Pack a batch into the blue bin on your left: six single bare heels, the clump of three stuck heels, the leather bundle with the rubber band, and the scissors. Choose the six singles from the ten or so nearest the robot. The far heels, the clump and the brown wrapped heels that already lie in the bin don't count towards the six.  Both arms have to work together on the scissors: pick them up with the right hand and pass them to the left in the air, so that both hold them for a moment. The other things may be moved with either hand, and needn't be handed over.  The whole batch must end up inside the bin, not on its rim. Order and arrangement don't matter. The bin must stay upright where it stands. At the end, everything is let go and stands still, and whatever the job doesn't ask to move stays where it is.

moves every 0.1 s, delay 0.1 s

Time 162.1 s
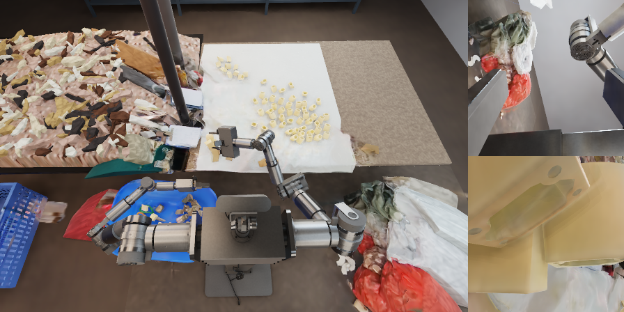C561 R460761416425551541487427567071e554784353 L456793371599502510504401488051e329787303

L488424565473482467500e532530493
L480441552478487471500e527524494
L480458537484491478500e521517495
L487478521490495487500e512510497
L495491507497498495500e505504498
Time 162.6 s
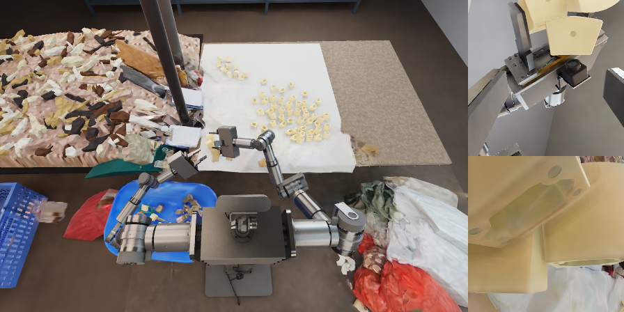C561 R460761416425551541487427567071e554784353 L449762399584465542453414523052e342799301

hold
hold
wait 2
L505498502500500500505
L510495506500500500505
Re512498509 L512494506
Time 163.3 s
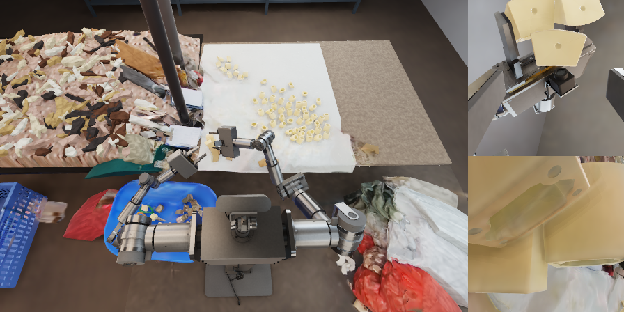C561 R460761416425551541487427567071e555784353 L449761401582464544451416524055e343800301

Re515497512 L512493506
R502500503 L511493506
L511493507
L512493507e499494518
Re514497510 L510494505e498494515
